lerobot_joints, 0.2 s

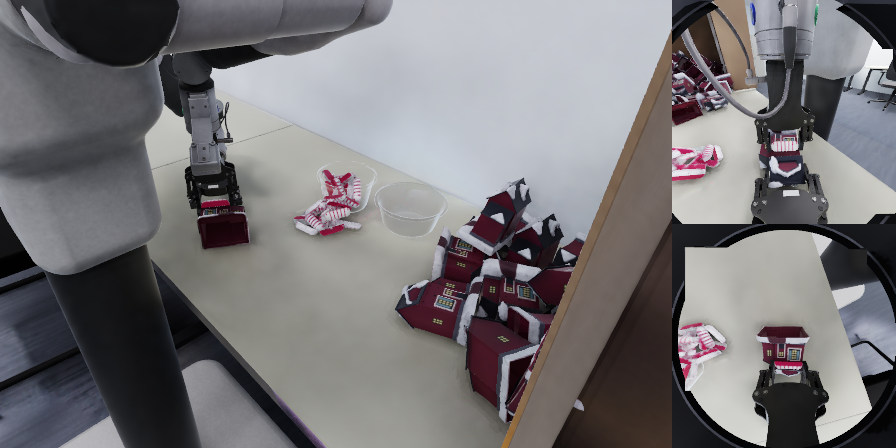R joints 85 -6 -113 -92 -27 -45 60, 231 108 73, 0 -1 -100, -85 52 0, 52. L joints -62 42 124 -61 -61 -54 -71, 247 137 31, -48 -80 -37, -86 52 0, 60. Camera -115 -579 522, 58 59 -56, 72 -69 2
{"right_j1.pos": 85.2, "right_j2.pos": -5.9, "right_j3.pos": -112.8, "right_j4.pos": -92.0, "right_j5.pos": -26.7, "right_j6.pos": -44.8, "right_j7.pos": 59.9, "right_grip.pos": 73, "left_j1.pos": -62.5, "left_j2.pos": 42.4, "left_j3.pos": 123.8, "left_j4.pos": -60.9, "left_j5.pos": -60.9, "left_j6.pos": -53.7, "left_j7.pos": -70.8, "left_grip.pos": 85}

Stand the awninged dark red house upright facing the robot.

{"right_j1.pos": 83.8, "right_j2.pos": -5.9, "right_j3.pos": -112.6, "right_j4.pos": -91.4, "right_j5.pos": -27.6, "right_j6.pos": -44.9, "right_j7.pos": 60.4, "right_grip.pos": 57, "left_j1.pos": -62.5, "left_j2.pos": 42.4, "left_j3.pos": 123.8, "left_j4.pos": -60.9, "left_j5.pos": -60.9, "left_j6.pos": -53.7, "left_j7.pos": -70.8, "left_grip.pos": 66}
